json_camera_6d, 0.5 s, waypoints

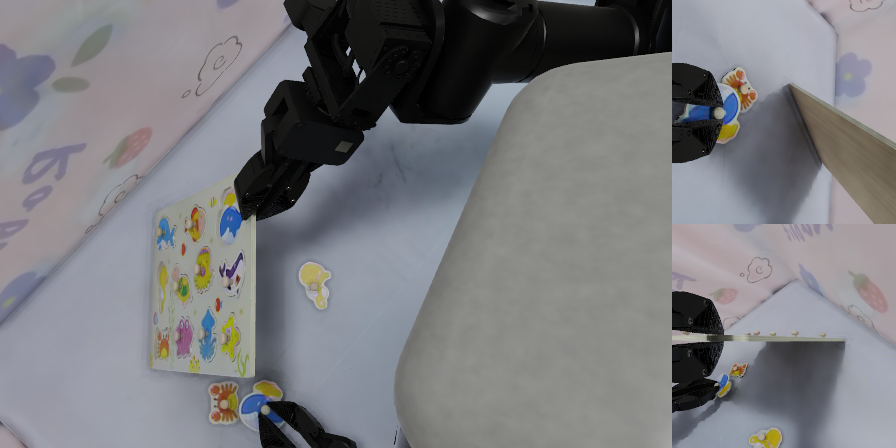R -93 -13 654, -52 59 62, 81 9 58, 6. L -90 257 812, -68 -39 63, 60 -79 16, 11. Camera 883, 0 -19 -98
{"right": {"position": [-0.093, -0.013, 0.654], "rotation": [-0.286, -0.802, 0.524, 0.807, 0.094, 0.583], "gripper": 0.006}, "left": {"position": [-0.090, 0.257, 0.812], "rotation": [-0.432, -0.478, -0.764, 0.597, -0.787, 0.155], "gripper": 0.011}}

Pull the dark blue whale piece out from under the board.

{"right": {"position": [-0.093, -0.013, 0.654], "rotation": [-0.285, -0.802, 0.524, 0.807, 0.094, 0.583], "gripper": 0.000}, "left": {"position": [-0.085, 0.275, 0.822], "rotation": [-0.466, -0.430, -0.773, 0.508, -0.846, 0.163], "gripper": 0.000}}
